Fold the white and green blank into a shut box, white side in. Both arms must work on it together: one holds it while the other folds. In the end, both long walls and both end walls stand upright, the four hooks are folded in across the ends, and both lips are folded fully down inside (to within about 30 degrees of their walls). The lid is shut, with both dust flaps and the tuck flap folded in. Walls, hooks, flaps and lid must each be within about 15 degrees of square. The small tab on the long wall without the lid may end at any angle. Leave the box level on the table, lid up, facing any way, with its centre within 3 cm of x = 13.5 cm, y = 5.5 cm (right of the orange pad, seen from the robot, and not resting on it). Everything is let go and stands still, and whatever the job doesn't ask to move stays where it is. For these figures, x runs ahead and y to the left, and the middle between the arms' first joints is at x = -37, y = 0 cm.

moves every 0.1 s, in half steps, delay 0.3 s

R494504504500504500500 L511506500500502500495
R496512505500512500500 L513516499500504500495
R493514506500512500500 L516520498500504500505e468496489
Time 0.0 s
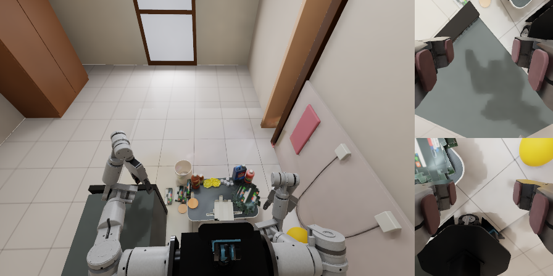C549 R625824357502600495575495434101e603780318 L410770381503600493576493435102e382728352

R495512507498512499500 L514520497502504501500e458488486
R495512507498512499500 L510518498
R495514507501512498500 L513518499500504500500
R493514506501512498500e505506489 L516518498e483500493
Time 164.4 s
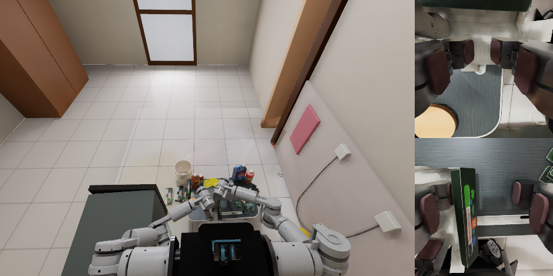C549 R542883392504600500600496500101e602756343 L522881373520598500503500400039e438777321

hold
hold
hold
hold
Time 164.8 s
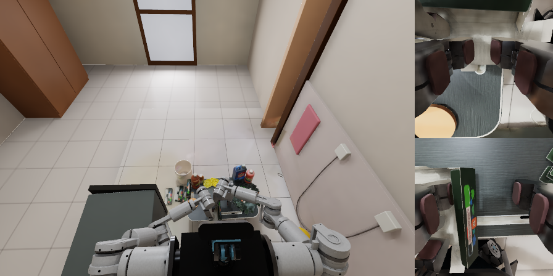C549 R542883392504600500600496500101e602756343 L522881373520598500503500400037e438777321

L501500494
L501500487502502501500
L500498485
L502496486
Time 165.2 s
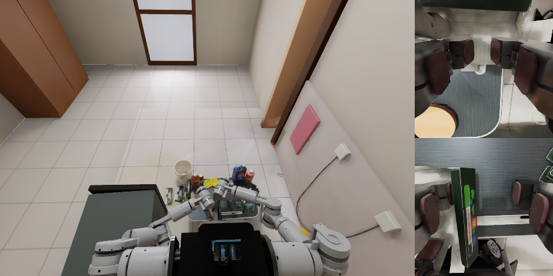C549 R542883392504600500600496500101e602756343 L522881373520598500503500400037e438777320

L500496485
L501496483
L500498489
hold
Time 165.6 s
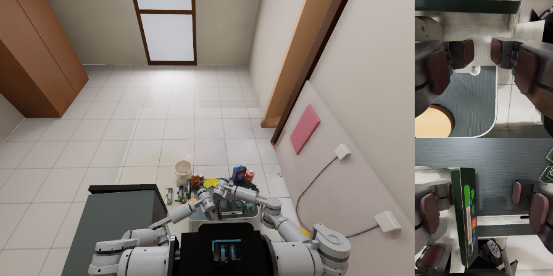C549 R542883392504600500600496500101e602756343 L523880370520598501502500400038e437778319

L499478506
L501456513
L508458492498500499510
L512462472500500500509
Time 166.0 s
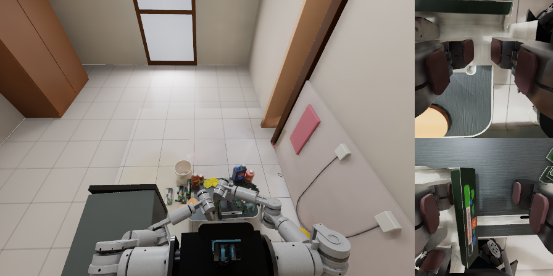C549 R542883392504600500600496500101e602756343 L522879368519598500501500400039e437779318

L508478471500500500517
L508494477500500500517
L506498481
L505496483
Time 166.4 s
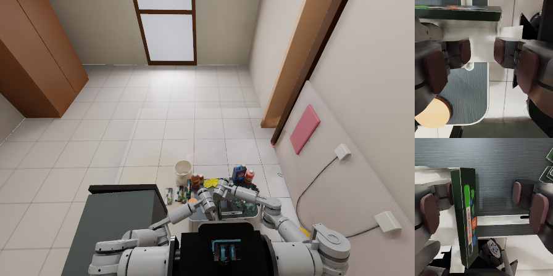C549 R542883392504600500600496500101e602756343 L523871365519598500501500400059e438779318

L504496484
L505498487e508508482
L505500489e510508481
L505502487
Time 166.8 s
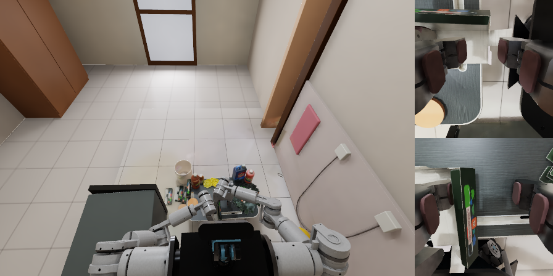C549 R542883392504600500600496500101e602756343 L524870362519598500502500400063e439780316

L506504492500502500506
L505504493500502500507
L505504493
L504504495
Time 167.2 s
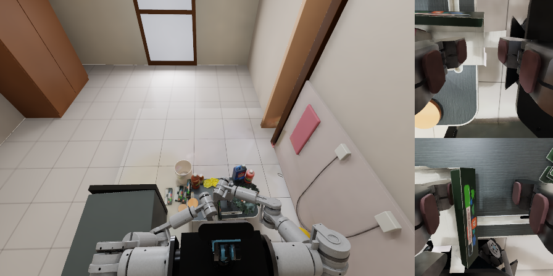C549 R542883392504600500600496500101e602756343 L525871360519598500502500400066e440781313

L502504494
L502504494
L503502497
L503502497
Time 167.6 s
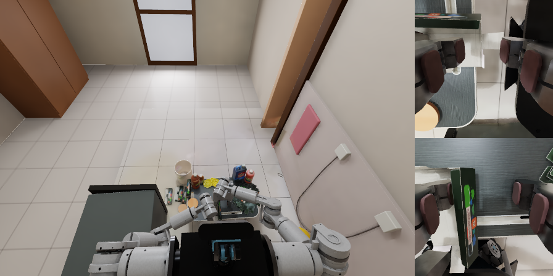C549 R542883392504600500600496500101e602756343 L526871359519598500501500400065e440781313

L502502496e506504485
L502502496e506506485
L504502495
L503502497
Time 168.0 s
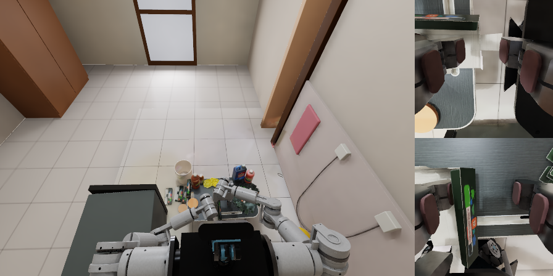C549 R542883392504600500600496500101e602756343 L526872358519598501501500400065e441781312

L502504496
L502504494
L502502494
L503502497
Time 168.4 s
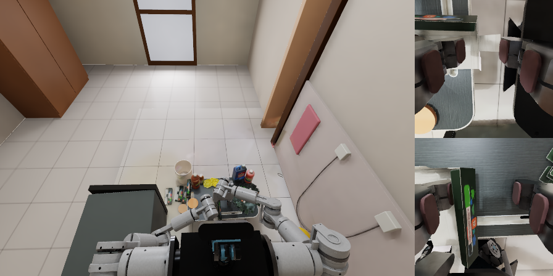C549 R542883392504600500600496500101e602756343 L527872357519598500501500400067e442782310

L503502497
hold
hold
hold
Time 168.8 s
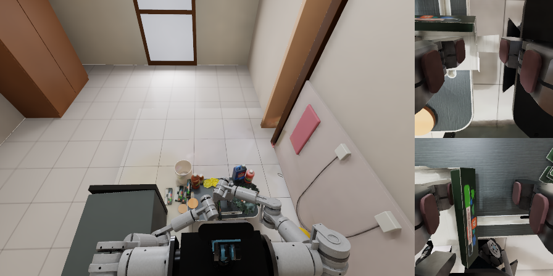C549 R542883392504600500600496500101e602756343 L527873357519598500501500400067e442782310

hold
hold
hold
hold
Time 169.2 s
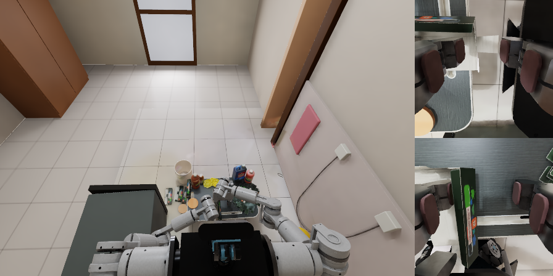C549 R542883392504600500600496500101e602756343 L527873356519598500501500400067e442782310

hold
hold
hold
hold
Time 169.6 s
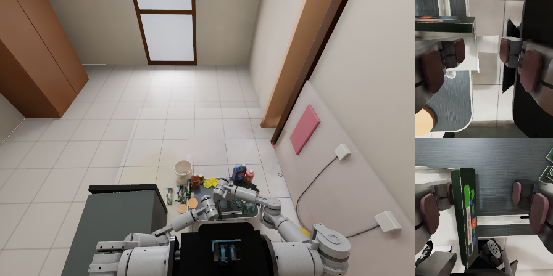C549 R542883392504600500600496500101e602756343 L527873356519598500501500400065e442782310

hold
hold
hold
hold
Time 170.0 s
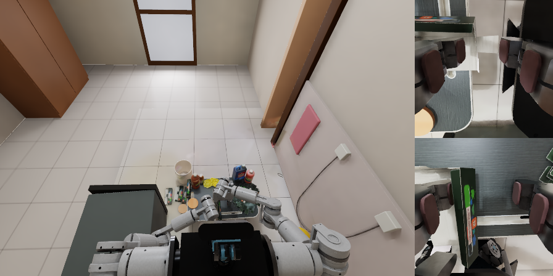C549 R542883392504600500600496500101e602756343 L527873356519598500501500400066e442782310

hold
hold
hold
hold
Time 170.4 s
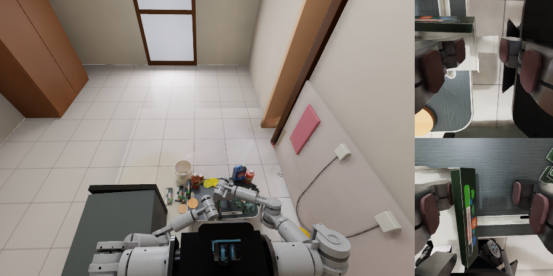C549 R542883392504600500600496500101e602756343 L527873356519598500501500400067e442782310

hold
hold
hold
hold
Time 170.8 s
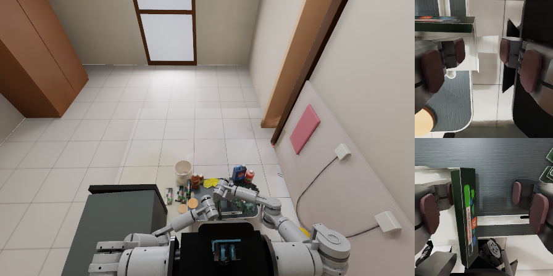C549 R542883392504600500600496500101e602756343 L527873356519598500501500400065e442782310

hold
hold
hold
hold
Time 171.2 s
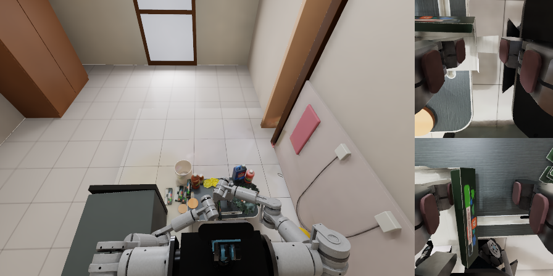C549 R542883392504600500600496500101e602756343 L527873356519598500501500400065e442782310

hold
hold
hold
hold
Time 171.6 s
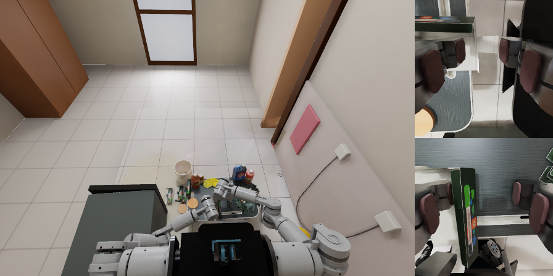C549 R542883392504600500600496500101e602756343 L527873356519598500501500400067e442782310

hold
hold
hold
hold
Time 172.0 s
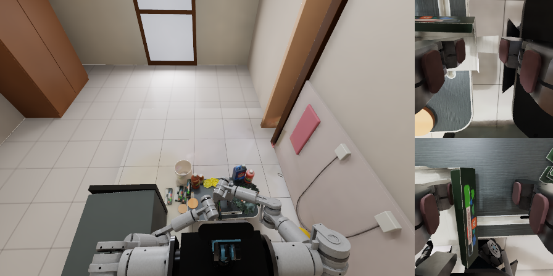C549 R542883392504600500600496500101e602756343 L527873356519598500501500400066e442782310

L504506500
L509512499
L505508498500498500500
L503506499
L504510502
L500506504
L499500508
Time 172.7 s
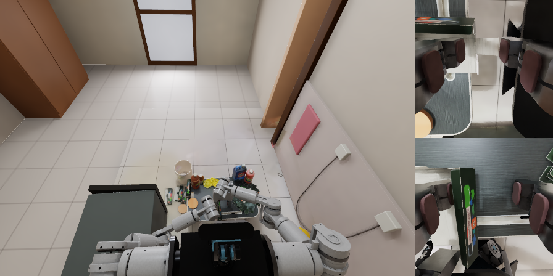C549 R542883392504600500600496500101e602756343 L529875356519598501502500400066e443782310

L501500509
L501500507
L499500508
L499500508
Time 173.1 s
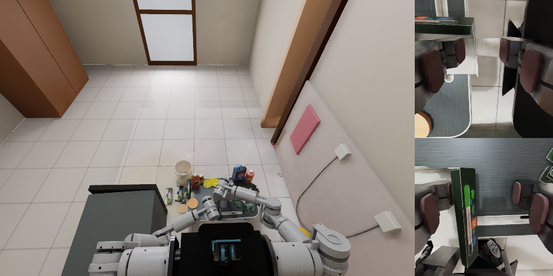C549 R542883392504600500600496500101e602756343 L529876357519598500502500400066e443782310

L501500509
L501500509
L500498504
L499500506
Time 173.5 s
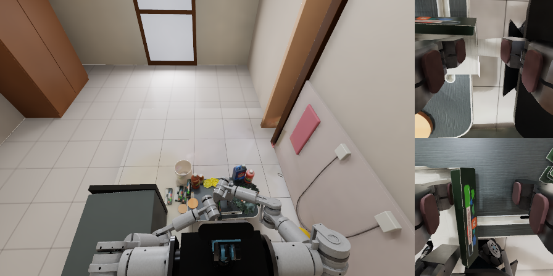C549 R542883392504600500600496500101e602756343 L529876357519598500502499400066e443781311

L499502506
L499500506
L499500506
L499500506
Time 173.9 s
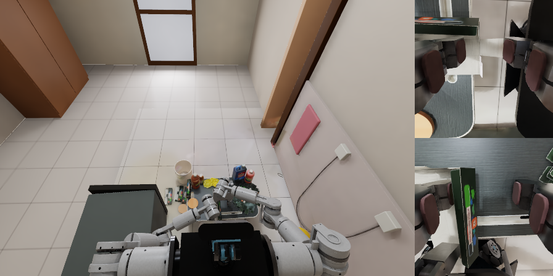C549 R542883392504600500600496500101e602756343 L529876359519598500502499400066e443781311

L500502504
L500502504
L500502504
L502502505
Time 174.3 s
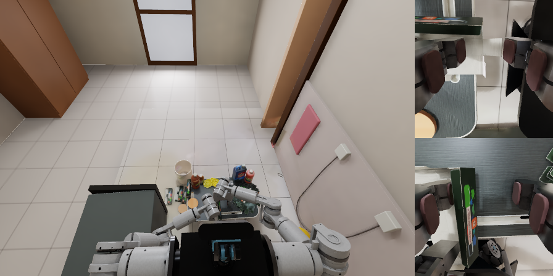C549 R542883392504600500600496500101e602756343 L529877360519598500502500400066e443781312

L500502504
L500502504
L500502504
hold
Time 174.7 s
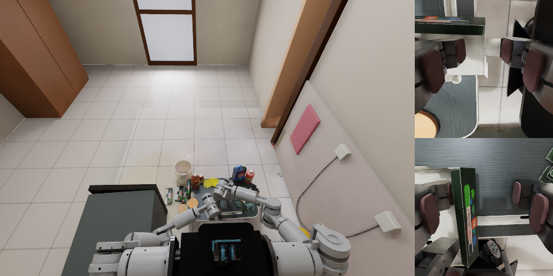C549 R542883392504600500600496500101e602756343 L529877361519598500502500400066e444780312

L501500503
hold
hold
hold
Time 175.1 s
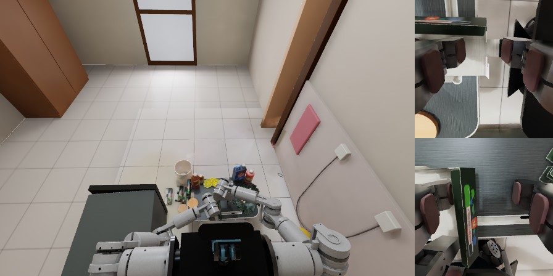C549 R542883392504600500600496500101e602756343 L529878361519598500502500400066e444780313

hold
L497492486
L497484472
L499494476
L502508486
L500510489
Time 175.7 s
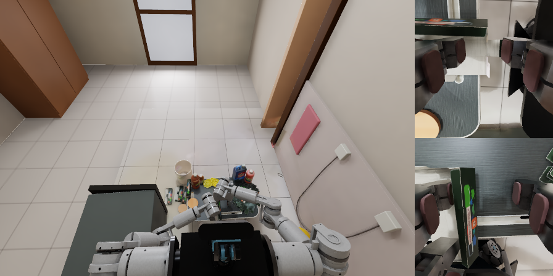C549 R542883392504600500600496500101e602756343 L529875360519598501502500400066e443780312

L502508490
L502508490
L499506491
L501504494
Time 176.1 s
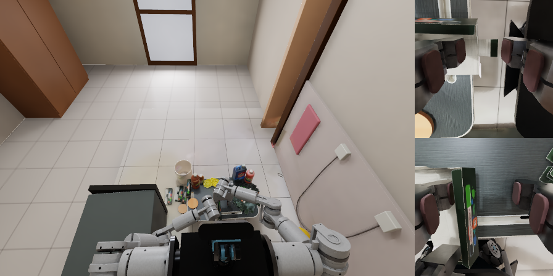C549 R542883392504600500600496500101e602756343 L529877357519598501502500400066e443782310

L501506498
L502506501
L502506501
L501508503
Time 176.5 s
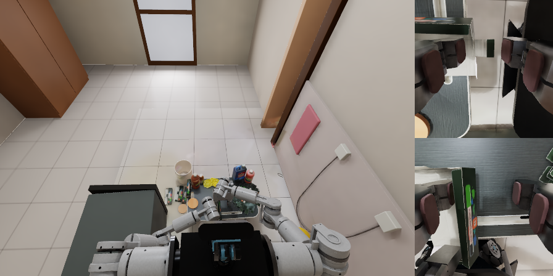C549 R542883392504600500600496500101e602756343 L529877356519598501502500400066e443782309

L499506502
L500504500e507502490
L502506501e507502490
L503506497
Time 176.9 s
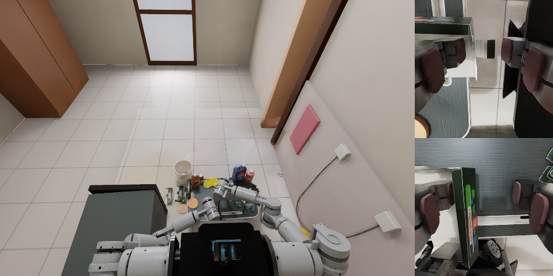C549 R542883392504600500600496500101e602756343 L530879356519598500502500400066e443782309

L500504500
L500504500
L502504501
L502506501
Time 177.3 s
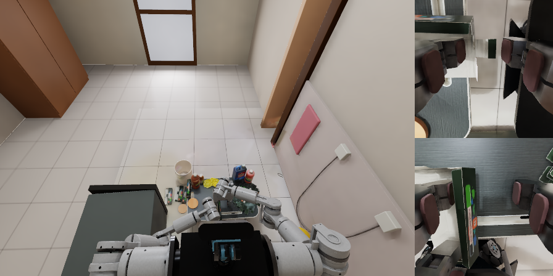C549 R542883392504600500600496500101e602756343 L529880356519598501502500400066e443783308

L500506500
L500504500
L502504501
L500504500
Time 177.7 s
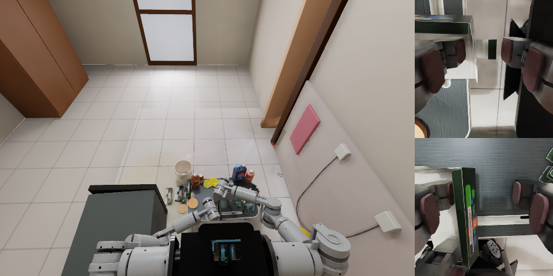C549 R542883392504600500600496500101e602756343 L530881356519598501502500400066e444783308

hold
hold
hold
hold
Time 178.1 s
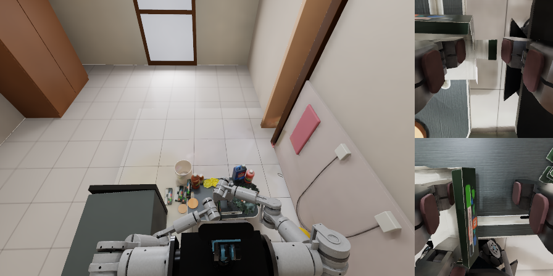C549 R542883392504600500600496500101e602756343 L530882356519598501502500400066e444782308

L501500503
L500500504
L500500504
L500500504
L499500506
L499500506
L500500504
L500500504
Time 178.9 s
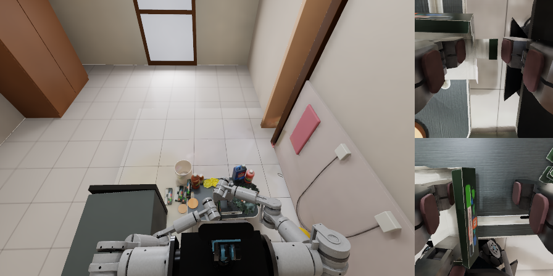C549 R542883392504600500600496500101e602756343 L529883357519598500502500400066e444782308

L500500504
L500500504
L500500500
L500500500
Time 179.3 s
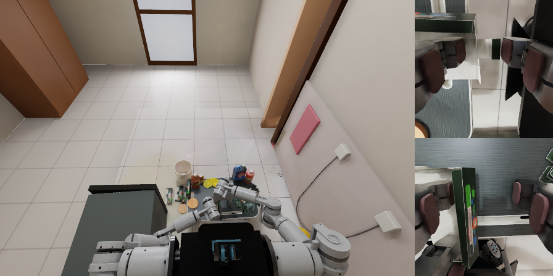C549 R542883392504600500600496500101e602756343 L529883358519598500502500400066e444782309

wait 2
L500496504
L499492506
L498490506500500500496
L498488506
L497490507
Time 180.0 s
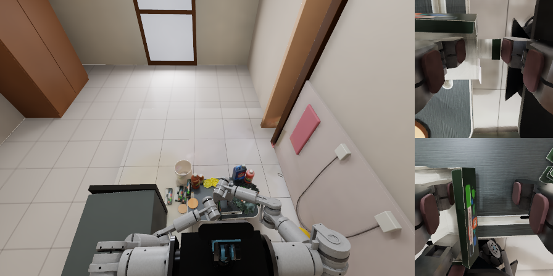C549 R542883392504600500600496500101e602756343 L529882358519598500502499400066e444782309

L498490506
L498490506501500498491
L500492504501500498492
L498494504500500500496
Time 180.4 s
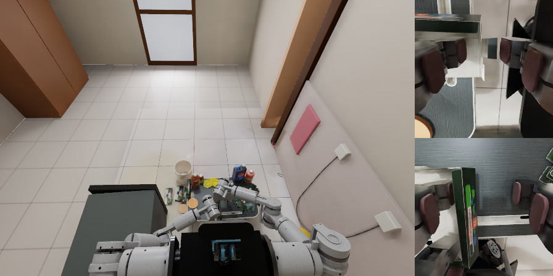C549 R542883392504600500600496499101e602756343 L529880360519598500502500400060e444781310

L498496504
L500496504
L498498504
hold
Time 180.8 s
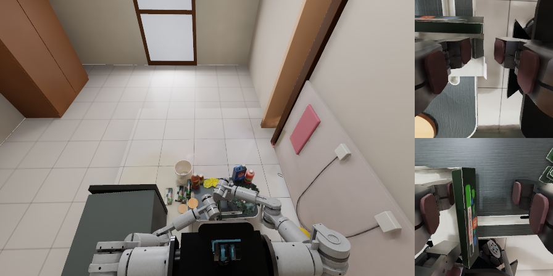C549 R542883392504600500600496499101e602756343 L529878360519598501502500400046e444781310

Le496496509
Le496496509
hold
hold
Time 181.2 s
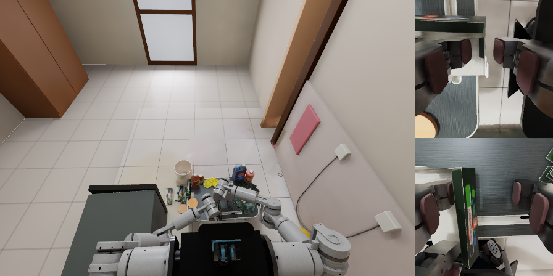C549 R542883392504600500600496499101e602756343 L529878361519598500502500400045e444781311

hold
hold
hold
hold
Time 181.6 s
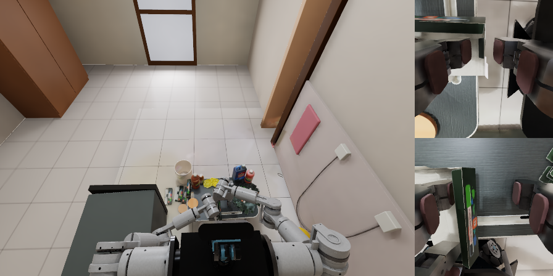C549 R542883392504600500600496499101e602756343 L529878361519598500502500400045e443781312

hold
hold
hold
hold
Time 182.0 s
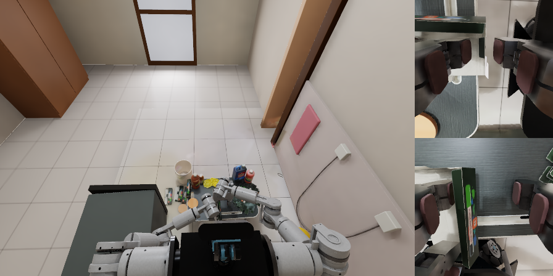C549 R542883392504600500600496499101e602756343 L529878361519598500502500400045e443781312

hold
hold
hold
hold
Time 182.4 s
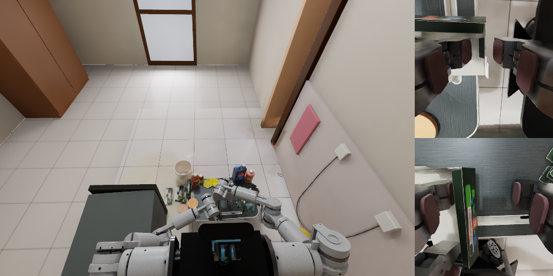C549 R542883392504600500600496499101e602756343 L529878361519598500502500400045e443781312

hold
hold
hold
hold
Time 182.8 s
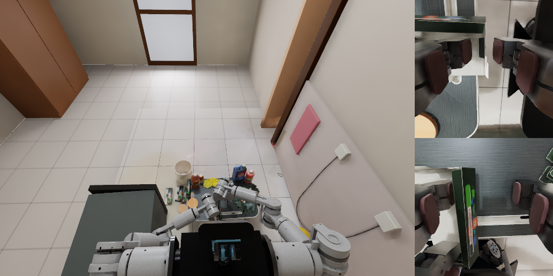C549 R542883392504600500600496499101e602756343 L529878361519598500502500400045e443781312

hold
hold
hold
hold
